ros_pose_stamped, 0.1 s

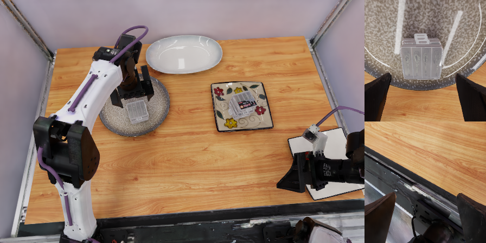R 156 -273 115, 22 61 -76, 23 -79 -57, 86. L 443 197 95, 26 7 -96, 27 -96 0, 86. Camera 50 43 795, 40 -1 -91, -2 -100 0
right_pose: {position: {x: 0.1563, y: -0.2731, z: 0.1148}, orientation: {x: -0.936, y: -0.075, z: -0.143, w: 0.313}}
right_gripper: {position: 0.0859}
left_pose: {position: {x: 0.4428, y: 0.1966, z: 0.0954}, orientation: {x: -0.982, y: -0.135, z: -0.134, w: 0.016}}
left_gripper: {position: 0.0861}

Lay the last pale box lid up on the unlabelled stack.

right_pose: {position: {x: 0.1562, y: -0.2745, z: 0.1215}, orientation: {x: -0.935, y: -0.081, z: -0.150, w: 0.311}}
right_gripper: {position: 0.0870}
left_pose: {position: {x: 0.4328, y: 0.1987, z: 0.1268}, orientation: {x: -0.981, y: -0.139, z: -0.135, w: 0.016}}
left_gripper: {position: 0.0869}
